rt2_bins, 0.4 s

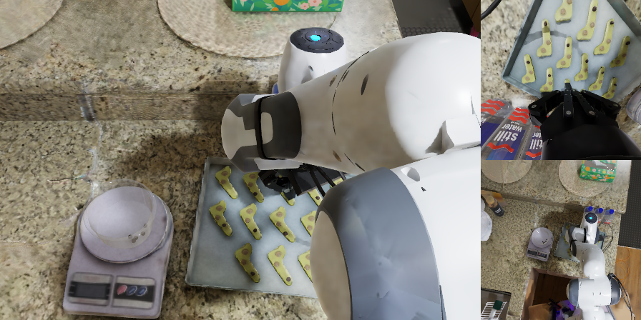R 534 -113 25, -2 0 -100, -9 100 0, 0. Camera 90 180 812, 55 -24 -80, -37 -93 2

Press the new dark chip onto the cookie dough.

0 128 130 175 128 128 128 254
